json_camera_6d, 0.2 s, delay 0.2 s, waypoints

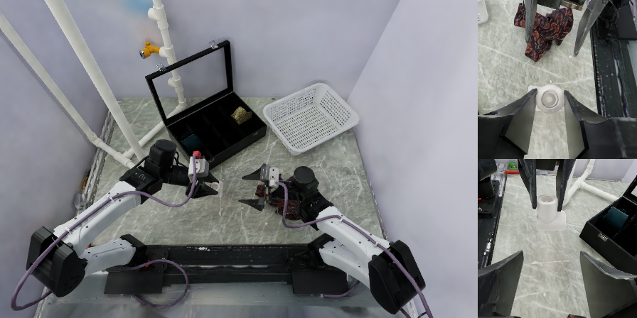R 15 96 838, -99 -9 12, 12 -93 35, 72. L -75 86 826, 94 17 30, 1 85 -52, 34. Camera 969, 2 -50 -86
{"right": {"position": [0.015, 0.096, 0.838], "rotation": [-0.079, -0.366, -0.927, 0.124, -0.927, 0.355], "gripper": 0.072}, "left": {"position": [-0.075, 0.086, 0.826], "rotation": [0.345, -0.489, -0.801, 0.006, 0.855, -0.519], "gripper": 0.034}}

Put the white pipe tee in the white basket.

{"right": {"position": [0.015, 0.096, 0.837], "rotation": [-0.084, -0.371, -0.925, 0.120, -0.925, 0.360], "gripper": 0.072}, "left": {"position": [-0.067, 0.082, 0.812], "rotation": [0.287, -0.468, -0.836, -0.038, 0.866, -0.498], "gripper": 0.000}}
